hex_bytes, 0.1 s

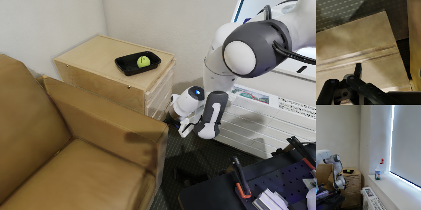R 70 712 570, -29 92 25, -68 -1 -74, 89. Camera 483, 4 70 72, 100 -5 0

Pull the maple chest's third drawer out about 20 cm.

8037FC801800800800000
